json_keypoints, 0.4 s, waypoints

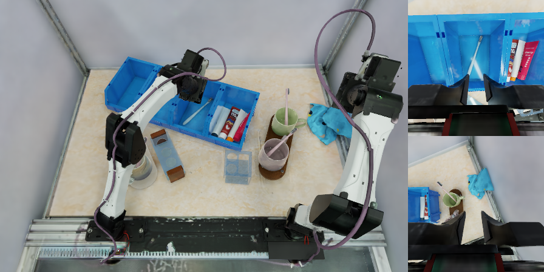R 310 -432 315, 67 -28 -69, -38 -92 0, 42. L 472 32 134, 49 -22 -84, -37 -93 3, 37. Camera -159 -26 964, 49 2 -87, 0 -100 -3
{"right": {"points": [229.8, -399.3, 398.3, 321.9, -403.9, 315.4, 298.2, -461.1, 315.5]}, "left": {"points": [413.7, 58.1, 235.3, 461.8, 5.5, 134.8, 482.6, 58.1, 133.1]}}

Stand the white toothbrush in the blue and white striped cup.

{"right": {"points": [229.6, -399.2, 398.2, 321.7, -403.7, 315.3, 298.1, -461.2, 315.5]}, "left": {"points": [415.9, 51.9, 235.8, 469.3, 1.8, 136.4, 488.6, 56.5, 136.1]}}
